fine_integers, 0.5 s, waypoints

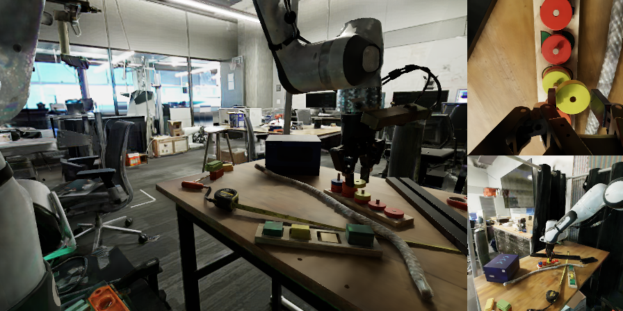R 651 -62 70, 11 -4 -99, -92 37 -12, 36. Camera 62 -300 259, 63 75 -21, 76 -65 -2
65069,-6210,7046,-17194,25405,-1441,3557

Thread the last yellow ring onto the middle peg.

66086,-6557,6089,-17442,25056,-1204,34
